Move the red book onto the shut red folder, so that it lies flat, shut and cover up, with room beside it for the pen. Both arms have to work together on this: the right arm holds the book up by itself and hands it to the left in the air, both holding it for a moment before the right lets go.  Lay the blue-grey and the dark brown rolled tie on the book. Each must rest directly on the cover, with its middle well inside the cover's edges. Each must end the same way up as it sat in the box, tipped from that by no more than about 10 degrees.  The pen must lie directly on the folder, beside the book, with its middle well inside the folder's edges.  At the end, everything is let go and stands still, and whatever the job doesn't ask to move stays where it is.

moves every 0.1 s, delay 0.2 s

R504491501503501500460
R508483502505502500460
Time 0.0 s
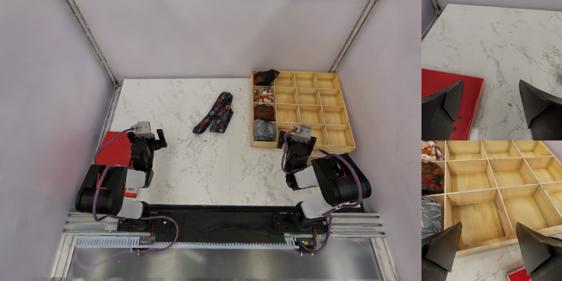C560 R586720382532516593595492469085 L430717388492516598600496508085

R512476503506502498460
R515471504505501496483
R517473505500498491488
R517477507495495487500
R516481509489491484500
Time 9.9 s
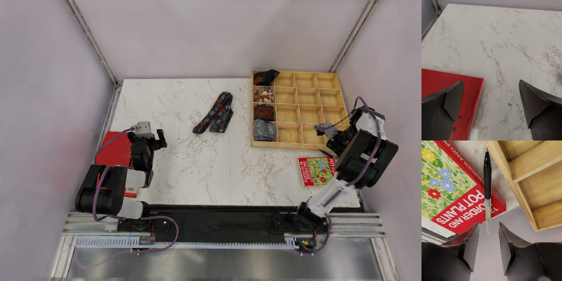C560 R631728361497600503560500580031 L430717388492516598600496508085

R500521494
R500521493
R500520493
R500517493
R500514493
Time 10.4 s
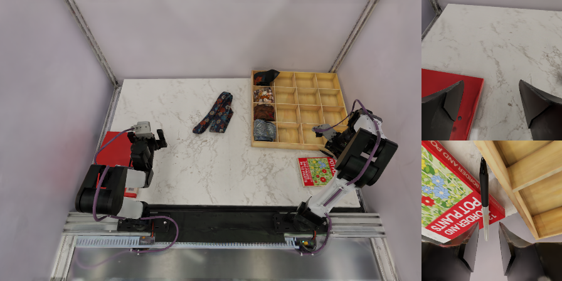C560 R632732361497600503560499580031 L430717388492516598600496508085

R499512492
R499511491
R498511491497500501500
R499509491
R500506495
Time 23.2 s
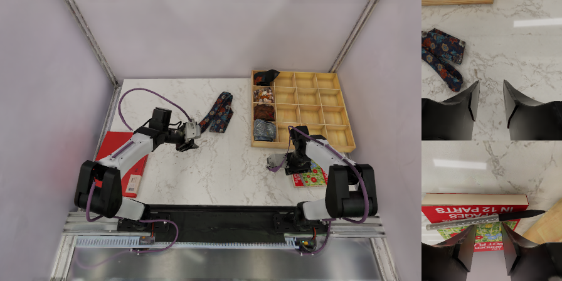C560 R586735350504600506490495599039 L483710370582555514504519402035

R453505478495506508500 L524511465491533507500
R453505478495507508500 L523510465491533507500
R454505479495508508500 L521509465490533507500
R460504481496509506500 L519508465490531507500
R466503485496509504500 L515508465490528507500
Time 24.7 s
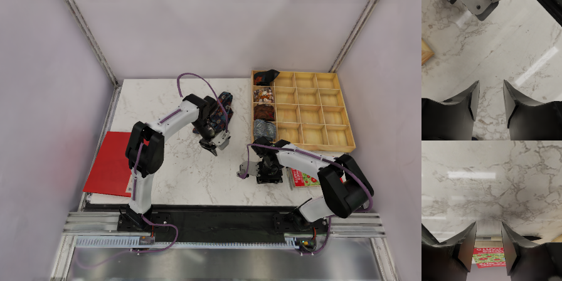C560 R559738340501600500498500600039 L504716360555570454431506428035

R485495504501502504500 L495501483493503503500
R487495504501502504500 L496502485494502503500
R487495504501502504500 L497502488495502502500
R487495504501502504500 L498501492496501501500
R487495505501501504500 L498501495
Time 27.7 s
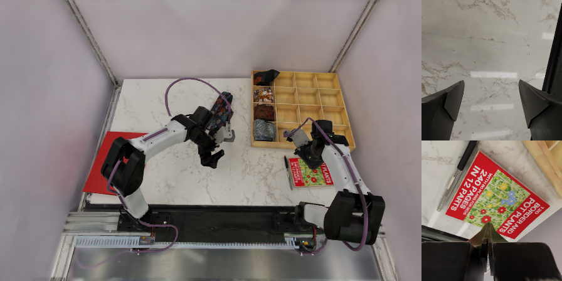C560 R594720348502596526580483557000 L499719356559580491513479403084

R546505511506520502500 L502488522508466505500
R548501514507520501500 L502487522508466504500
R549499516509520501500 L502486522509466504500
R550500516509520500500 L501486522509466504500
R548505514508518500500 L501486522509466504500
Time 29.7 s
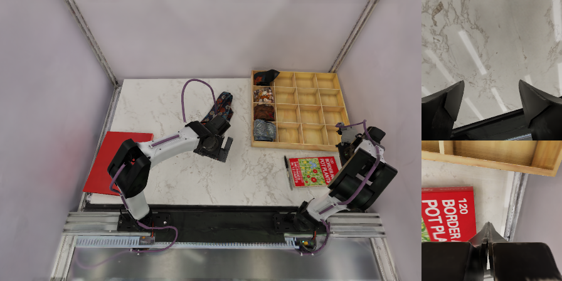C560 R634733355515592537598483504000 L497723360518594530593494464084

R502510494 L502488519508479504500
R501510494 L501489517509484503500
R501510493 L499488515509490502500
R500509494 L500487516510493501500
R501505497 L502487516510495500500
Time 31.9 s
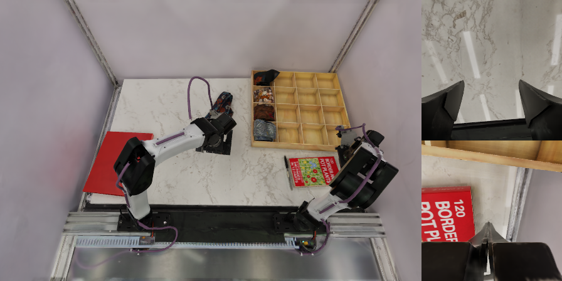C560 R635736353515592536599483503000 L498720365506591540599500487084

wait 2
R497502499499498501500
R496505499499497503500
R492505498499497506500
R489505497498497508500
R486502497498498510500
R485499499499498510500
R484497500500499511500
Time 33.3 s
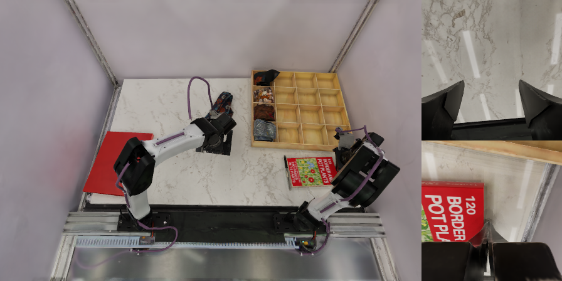C560 R628738352499594535600498506000 L498720365506592540599499486084

R462495497498500519500
R460495497499501516500
R458494496499501512500
R454495496499501508500
R451494495500500507500
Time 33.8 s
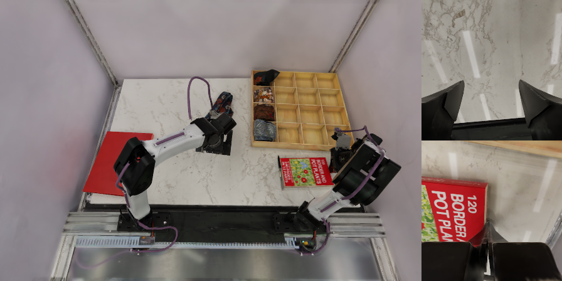C560 R620739351485593534599514506000 L498720365506592540599499486084

R456495495500501505500
R466495496500502505500
R473495498500502503500
R478496500501502502500
R479496500
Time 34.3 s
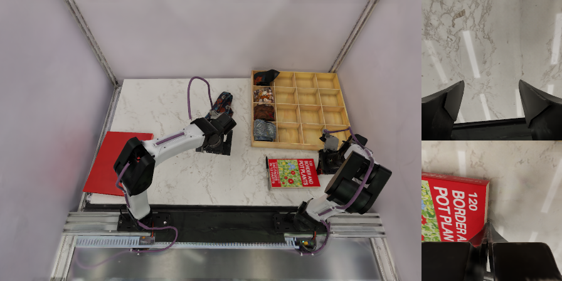C560 R607738349480592533598519507000 L498720365506592540599499486084

R482496500
R485496501
R487496501
R487497501
R486497500
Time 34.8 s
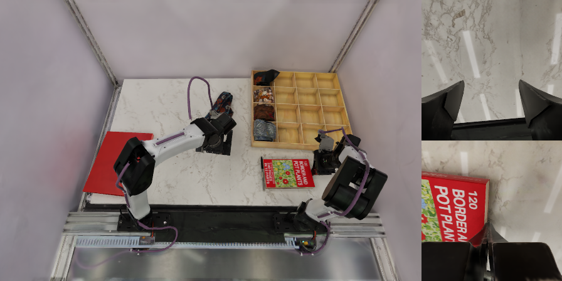C560 R601738348479592533598520506000 L498720365506592540599499486084

R488497501
R491497501
R494497501
R495497501
R495497501
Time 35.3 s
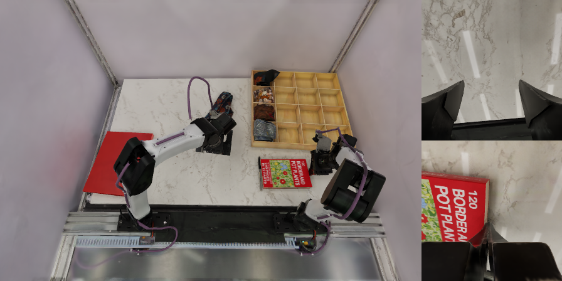C560 R599738348479592534598520505000 L498720365506592540599499486084

R495497501
R496497501
R497498501
hold
hold
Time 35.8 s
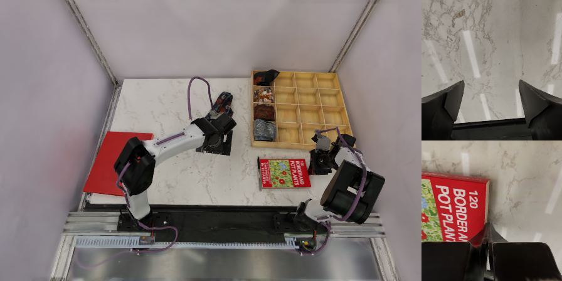C560 R598737348479592534598520505000 L498720365506592539599499486084

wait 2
R496500499
R492500499
R484500499
R480500499
R474501499
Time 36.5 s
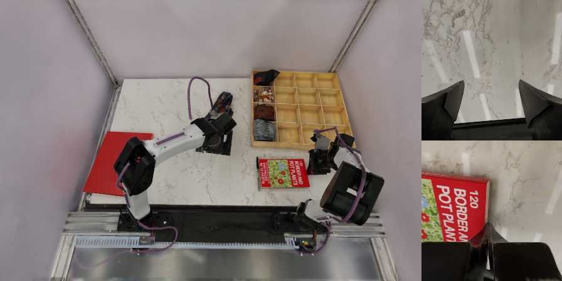C560 R596737348479592534598521506000 L498720365506592539599499486084

R472501499
R468501500
R467500501500503500500
R467500502500504500500
R467501502500505500500
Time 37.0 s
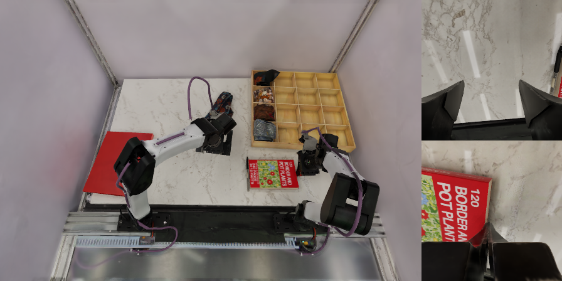C560 R584737347477592533597521509000 L498720365506592539599499486084

R467501502500506499500
R467501503501506499500
R467500505501506499500
R467500506502507499500
R467500508503507499500
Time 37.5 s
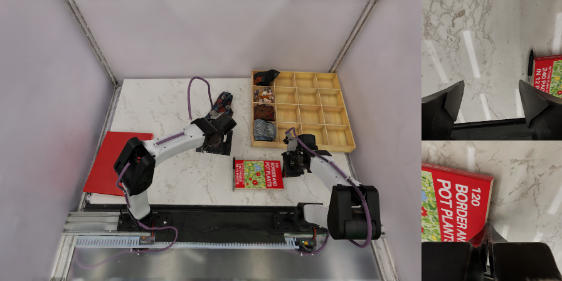C560 R569738346476592530597521511000 L498720365506592539599499486084

R467500509503507499500
R469500510503507499500
R471501510503507499500
R474499512503506499500
R476496516504506500500
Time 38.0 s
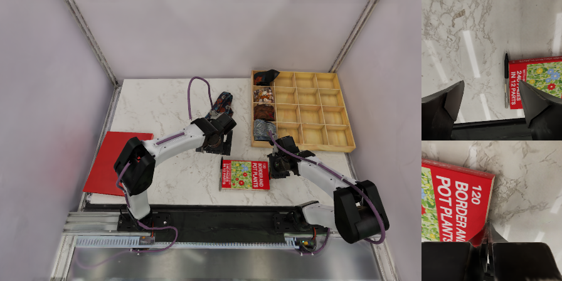C560 R554739343478593529597520510000 L498720365506592539599499486084

R481495518505505501500
R485495518505505501500
R493482515506500499500
R499469512507495496500
R501461503509488492540
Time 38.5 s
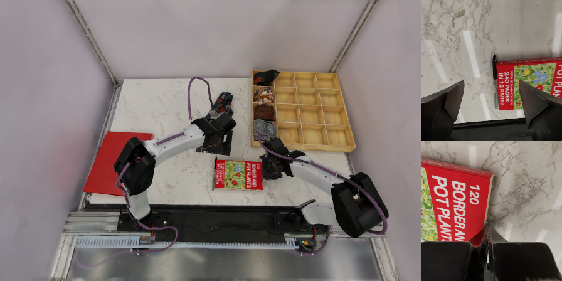C560 R549739343480593529598519507000 L498720365506592539599499486084

R502457495511482489540
R502462486511478485540
R503468481509477483540
R505476482509479480540
R505480484510480479531
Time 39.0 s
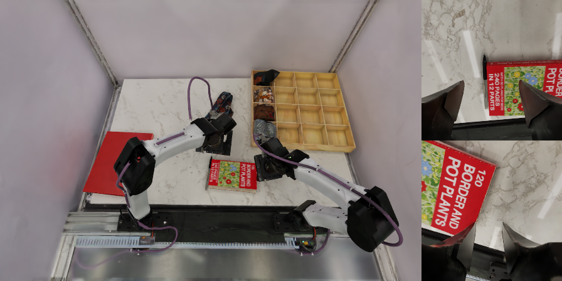C560 R546727339479592533596512525046 L498720365506592539599499486084

R502483487511480479509
R498484490512480480500
R496484493513481481500
R494486494513481481500
R492487495513482481500
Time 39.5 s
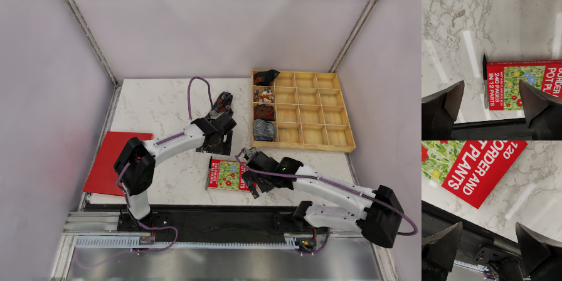C560 R543723328487593534584492554083 L498720365506592539599499486084

R489488496514482482500
R485489498514482483500
R482491500514482484500
R479492501514482484500
R476492501515481485500
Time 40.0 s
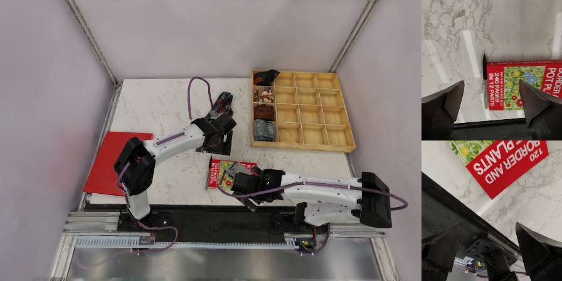C560 R537721320495592539561472574083 L498720365506592539599499486084

R474492501515480485500 L503503504499498500500
R473492501515479485500 L506507509499495501500
R480491506512485489500 L506507508499495500500
R482492507512485489500 L507507509499494500500
R483491507511486490500 L506505508499493500500
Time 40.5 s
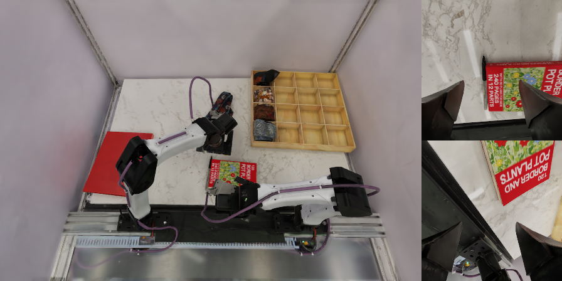C560 R528722315499589546535457583083 L499721366505592538599500487084

R480491505512485490500 L507504510500493499500
R484492506510488492500 L505503508500494499500
R487492508510490493500 L502503506500494500500
R489491509509491494500 L502501507500495500500
R487491508509491493500 L503501509500494499500
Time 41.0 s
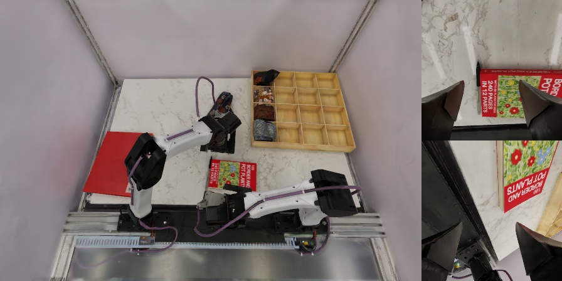C560 R523723313500586550518451585083 L502724367503593536600501492084

R486492507509490493500 L502502508500494500500
R486492507509490493500 L501503508500494500500
R487492507509490493500 L501503508500494500500
R489492508509492495500 L501502506500495500500
R491492509508495496500 L499500505501496500500
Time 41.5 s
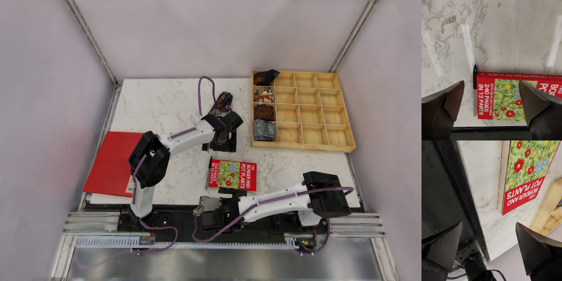C560 R520723311500585552508448585083 L504725369502593536600500495084

R494491510508496497500 L498499504501497500500
R494491510507497498500 L498498504
R494491510507497498500 L498498504
R494492510507497498500 L498498504
R495493509506498498500 L498498504
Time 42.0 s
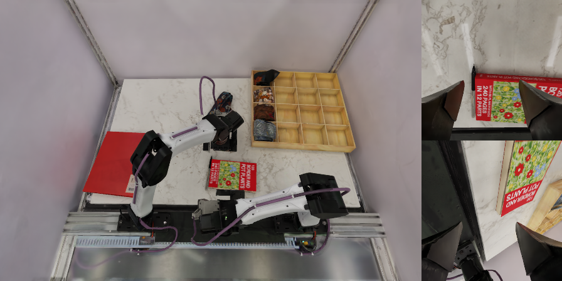C560 R519723311500585553504447584083 L504726370501594535600500496084

R498495507505499498500 L499498503
R500497505503500499500 L500498502
R501498503
hold
hold
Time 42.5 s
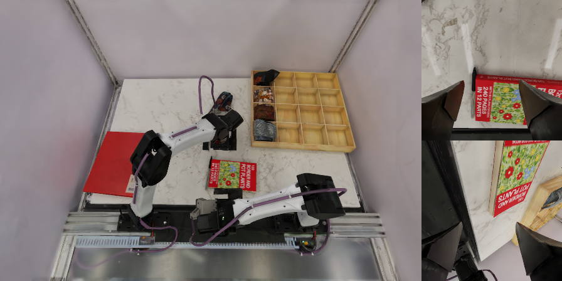C560 R517721313501581558501442581083 L504726371501593536600500499084

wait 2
R499503500 L512508501
R498505500 L524514502
R497507500 L531522503
R496510500 L532526500
R496511500 L527525495
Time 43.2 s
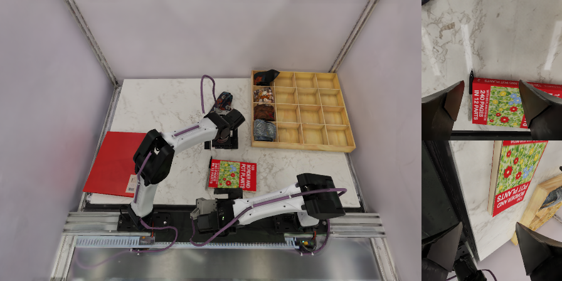C560 R517721314501581559500441581083 L506727373500593537600500500084

R496512500 L523521497
R496512501 L517516496
R496513501 L514512496502500497500
R497514502 L512508489502501497500
R498515502 L509507482
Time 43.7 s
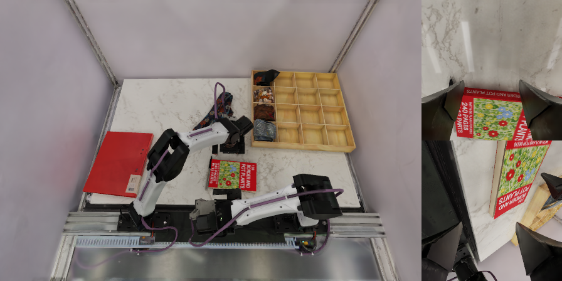C560 R516723313501581559500441581083 L513737371498594535600502500084

R498515502 L505508472
R499515502 L504503466
R500516503 L505496463
R501516503 L505494458
R502517505 L506495455
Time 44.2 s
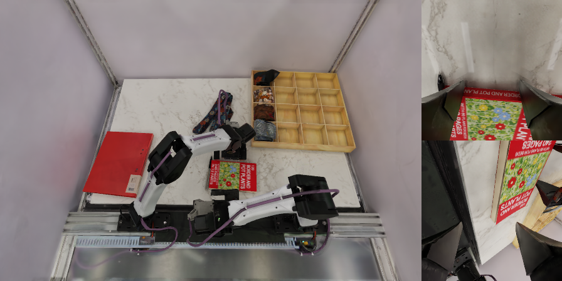C560 R514725314500581559500441581083 L514740366497593536600503500084

R502518506499501499500 L505495456
R502519510 L504494460
R502519513 L502495462
R503516510 L502495472
R502513506 L501495480
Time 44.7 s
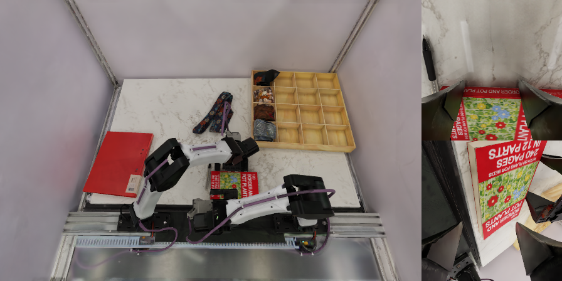C560 R514729316501581558501442581083 L515740353498593537600503499084

R502515501 L500496487
R503520498 L499496489
R504523501 L499496489
R504523503 L499496489
R503521507 L500496487
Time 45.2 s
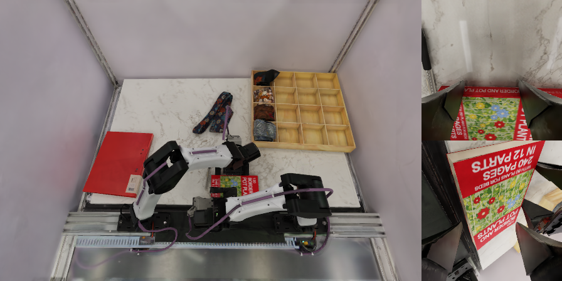C560 R514732317501581558501442581083 L515739349498593537600502500084

R502518509 L501497486
R502515510 L502498489
R502512509501500501500 L502500493
R502509507 L501501495
R503507506 L501501495
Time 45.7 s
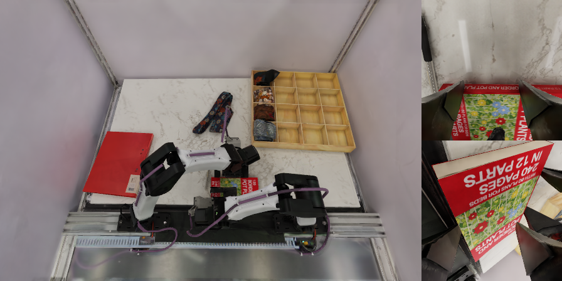C560 R514736319501582558501442582083 L515738347499593538600501500084

R503499505504500500500 L501501495
R503492505507501500500 L501501495
R503486506513501500500 L501501495
R503480507518501501500 L501501495
R502480507518500501500 L501501496
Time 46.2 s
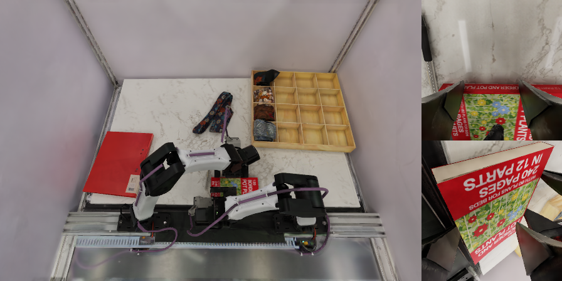C560 R514737320501581558501442581084 L515738347499593538600501500084

R501480507521501501500 L500501497
R501480507522501501500 L500501497
R501481507522501500500 L500501497
R501481507524501501500 L500501497
R501480507525501501500 L500501497
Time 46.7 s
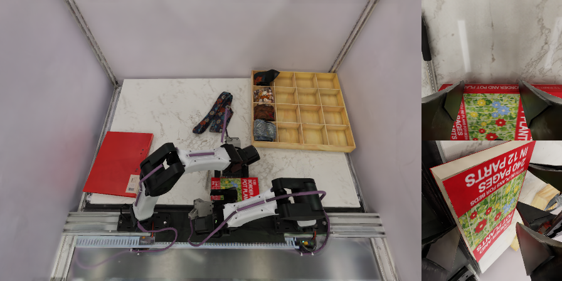C560 R514733318501572570500430572084 L515738346500593538600500500084

R501481507524501502500 L499501498
R501482506525500502500 L499501498
R501483504526500502500 L499501498
R501484505522499501500 L499501498
R501484507517499501500 L499501498
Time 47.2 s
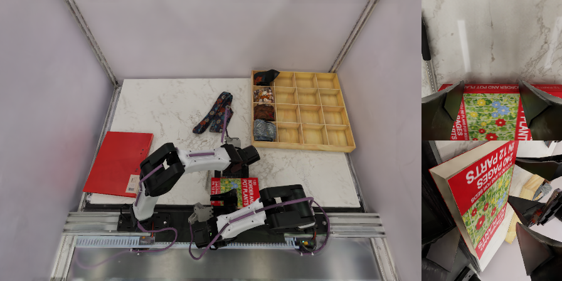C560 R514732317503557582501418557084 L515738346500593538600500500084

R502484508512498502500
R501483509510498501500
R501483509510497500500
R501484509509497499500
R500485509509497499500
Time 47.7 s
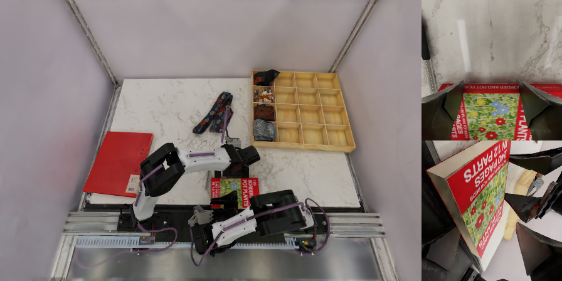C560 R514732316503549587503413549084 L515738346500593538600500500084

R500488507507498499500
R500491505505498500500
R500496502
hold
R501503499
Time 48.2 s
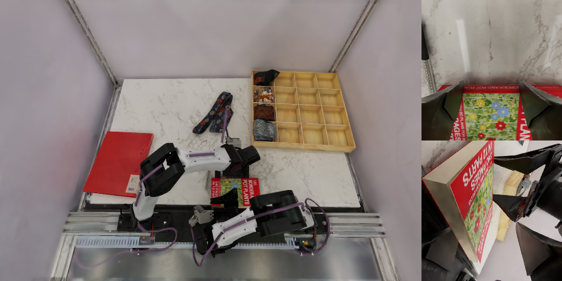C560 R514728318501541591500409541084 L515738346501593537600499499084

R501503498
R501503498
R501503499
R501503498
R501503499
R501503499
R501503499
R501503499
R501503499
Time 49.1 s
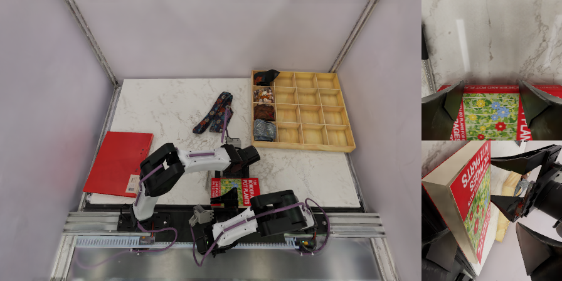C560 R514727319500540592500408540084 L515738346501593537600499499084

R501503499
R501502499
hold
hold
hold
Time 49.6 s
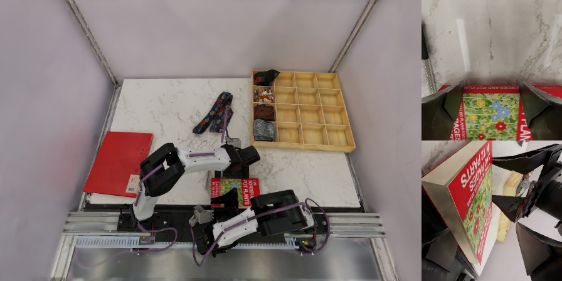C560 R514728318500541591501409541084 L515738345501593537600500499084

hold
R501500502500501499491
R500500505501500499491
R500502508502500499480
R500502512503500499486
R500501516503500499486
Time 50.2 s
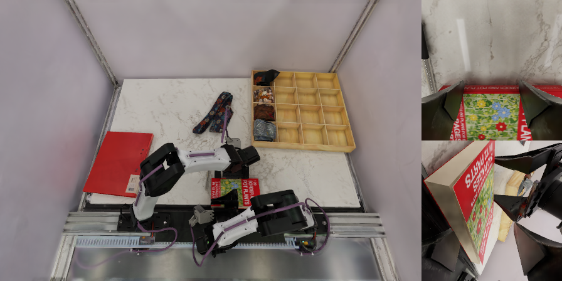C560 R514728318500543591502409542075 L515738345501593537600500499084

R498499517503500500494
R496497512503498500460
R495495507503498501460
R495495504504498501460
R495496503504498502475
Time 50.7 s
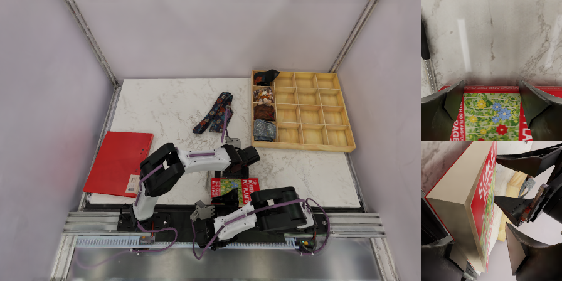C560 R515730322503543590500410543038 L515738346500593537600500499084

R495496503504498502481 L502500501
R495496503504498502481
R495496503504498501481
R495492503504498502490 L502492506
R495489503504498502490 L502484512500499499500
R496485503504498503490 L499477517499499495500
R497482503504498502490 L496471523499498491500
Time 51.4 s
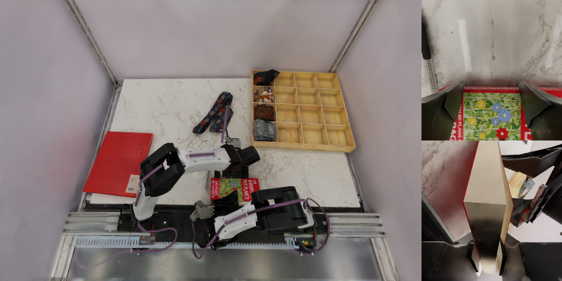C560 R515730322502543590501410543019 L514738346499593537600501499084

R498479503504498502490 L488469523499496484500
R499478503504497502490 L481464525500494478500
R501480502503498500490 L476464520500493474500
R502481501503498500490 L479464518502493470500
R502482501503498499490 L481466515502493468500
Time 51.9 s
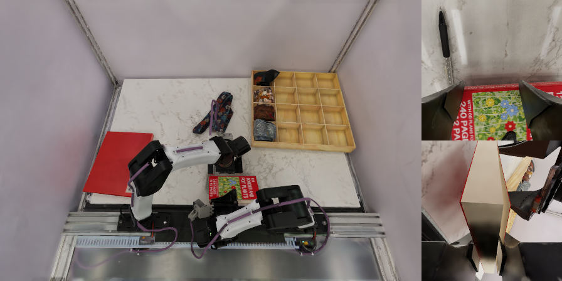C560 R513726323498541591505409541019 L507732347506596529600493502084

R503482501503498499490 L481468512502494468500
R502481503503496502490 L482466512503494467500
R501480504504495504490 L482466512503494467500
R500480506505493508490 L486465508503494468500
R494481507505492512490 L489464504503494468500
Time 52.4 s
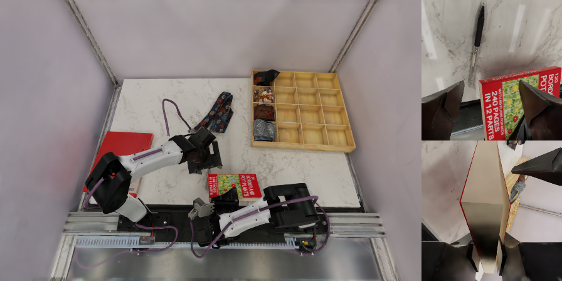C560 R514721323496540592506409540019 L493723347531592524592465514084

R492483509506490515490 L497463497503495469500
R488483510506490517490 L502462491503495469500
R485482511507490519490 L508460486502494470500
R482481511507490520490 L511459483502493470500
R480484506506492517490 L511467492502494477500
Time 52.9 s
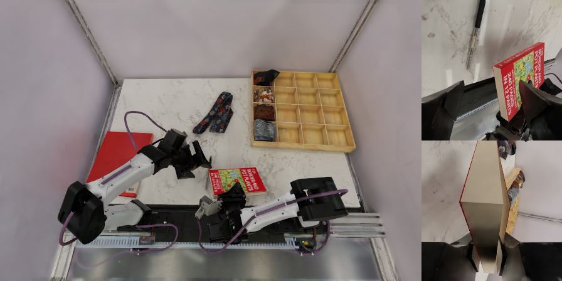C560 R517716327482534592513408537019 L486715341557579524576439522084

R479483505505493517490 L510469494501494479500
R478482504504493517490 L510471496501493481500
R482484505503494517490 L509472495501493481500
R484484503502495515490 L508475499502494484500
R482484501501495515490 L509474501503495485500
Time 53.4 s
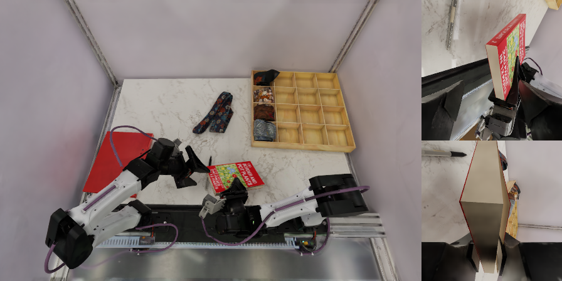C560 R515714330469525592520407532019 L486707333571566525560425529084

R482486500500495515490 L509477503503496487500
R485488500500495514490 L508480501503496488500
R485489501499495514490 L507480502503496488500
R484489500499494514490 L507478503504496488500
R484489499498494514490 L507478504504496488500
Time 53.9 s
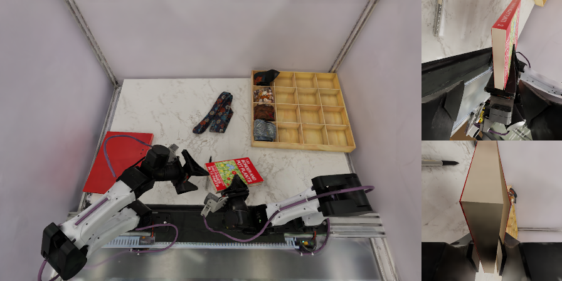C560 R515711332465519592526408528019 L487704328577559526550420533084

R483490498498493513490 L507479504504496489500
R482490498498493513490 L507481504504497490500
R482492497497493512490 L506482507504497491500
R482494497497493510490 L506483510505497492500
R482495496496493509490 L506485511505497493500
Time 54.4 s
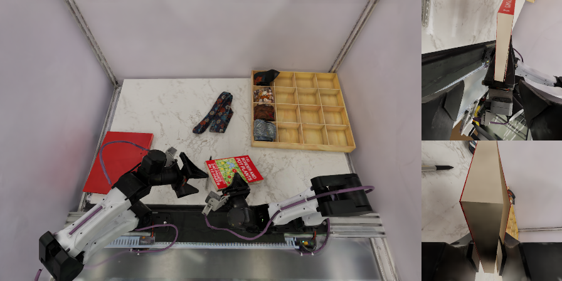C560 R515709333464514592530408526019 L487701325581553527543417534084

R483496495496493508490 L506485511506497494500
R483497495496493508490 L505484511506497494500
R484497495496493508490 L505484511506498494500
R486496496497494508490 L504485512506497494500
R489496497498496506490 L504488510505498495500
